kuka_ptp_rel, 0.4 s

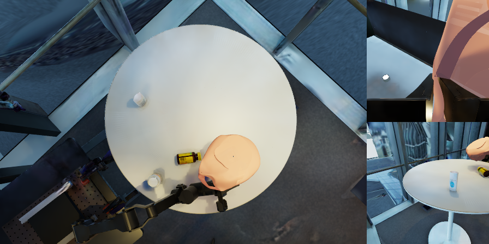R joints -24 153 103 74 8 173, 606 -301 162, 76 -49 42, 56 83 -5, 3. Camera 554 -73 1185, 7 9 -99, 72 -70 -1

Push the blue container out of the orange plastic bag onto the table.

PTP_REL {A1 0.12, A2 0.46, A3 0.39, A4 -0.42, A5 0.21, A6 3.04}
GRIP(0.0)
